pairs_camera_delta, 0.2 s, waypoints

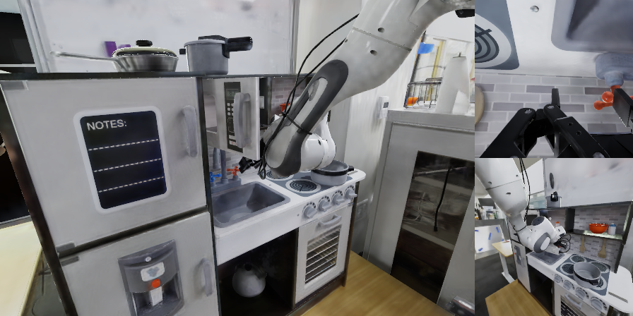R 40 34 805, -42 48 77, -79 22 -57, 59. Camera 342, -4 -95 -30

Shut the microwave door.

position x=+0 y=+1 z=-3 rotation rx=-0.1 ry=-1.1 rz=+0.0 grip=-1
